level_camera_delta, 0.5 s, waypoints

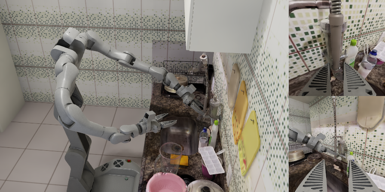R 163 1111 1376, 80 14 58, 58 0 -81, 70. L 415 1211 1576, 72 53 -44, -52 0 -85, 39. Camera 1431, 0 56 83, 100 0 0

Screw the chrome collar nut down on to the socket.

R500500500500500500502 L501496501500496500502
